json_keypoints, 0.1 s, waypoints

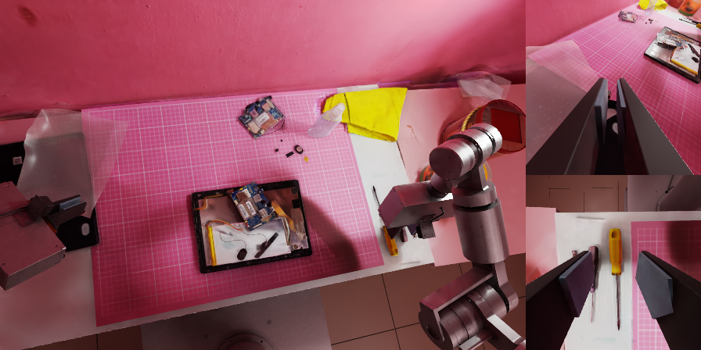R 311 -348 62, -38 0 -93, 1 100 0, 41. L 455 285 86, 36 -69 -63, -83 -55 12, 8. Camera 317 78 743, 21 -21 -95, -18 -97 17
{"right": {"points": [355.9, -348.4, 173.0, 310.4, -378.9, 61.9, 311.0, -317.5, 61.8]}, "left": {"points": [411.4, 367.5, 160.6, 443.6, 277.1, 87.2, 466.6, 292.3, 83.9]}}

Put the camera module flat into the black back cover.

{"right": {"points": [356.4, -348.9, 173.3, 310.6, -379.2, 62.2, 311.0, -317.8, 62.3]}, "left": {"points": [393.6, 396.1, 142.7, 427.4, 306.8, 69.0, 447.5, 320.0, 66.1]}}
